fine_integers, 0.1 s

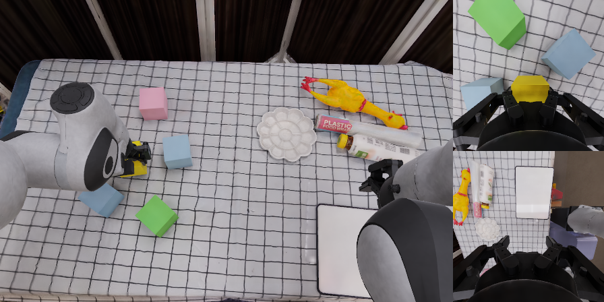R 335 -245 314, 1 1 -100, -100 0 -1, 85. L 479 258 76, 2 0 -100, -21 98 0, 64. Camera 225 0 831, 38 1 -93, 7 -100 2
33514,-24501,31434,-22097,22108,55,8490,47871,25805,7576,-3323,31073,-42,6374

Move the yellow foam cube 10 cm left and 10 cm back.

33514,-24501,31433,-22097,22108,55,8489,52376,28910,7517,-3289,31148,-77,2366
